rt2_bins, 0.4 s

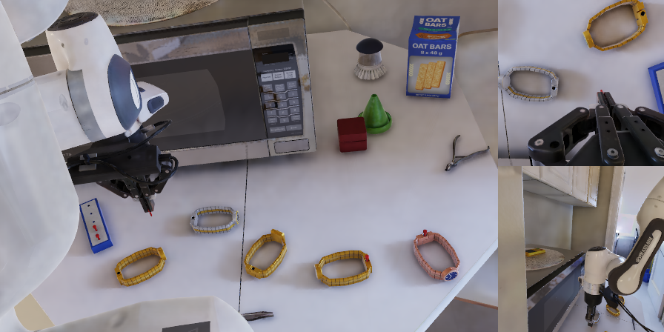R 481 196 64, -1 -1 -100, -22 98 -1, 5. Camera -101 -184 691, 71 23 -66, 17 -97 -15

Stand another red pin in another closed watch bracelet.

0 143 98 118 129 128 138 255
